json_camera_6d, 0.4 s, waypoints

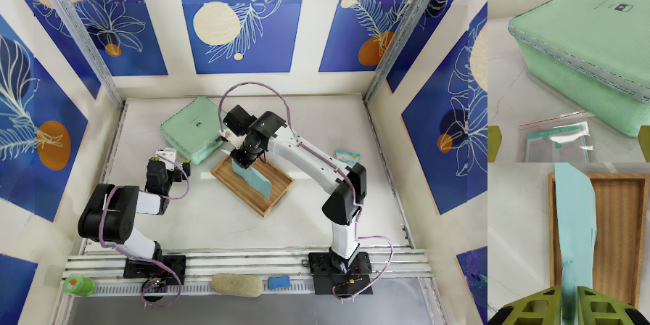R -3 -8 872, -22 30 93, 67 -65 36, 8. L -272 -8 1034, 3 -58 81, 100 9 3, 93. Camera 965, -2 -50 -86
{"right": {"position": [-0.003, -0.008, 0.872], "rotation": [-0.713, -0.699, 0.058, 0.667, -0.650, 0.363], "gripper": 0.008}, "left": {"position": [-0.272, -0.008, 1.034], "rotation": [0.090, -0.810, -0.579, 0.996, 0.089, 0.030], "gripper": 0.093}}

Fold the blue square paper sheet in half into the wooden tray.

{"right": {"position": [0.023, -0.015, 0.921], "rotation": [-0.694, -0.720, -0.014, 0.667, -0.650, 0.364], "gripper": 0.000}, "left": {"position": [-0.272, -0.008, 1.034], "rotation": [0.090, -0.810, -0.579, 0.996, 0.089, 0.030], "gripper": 0.093}}
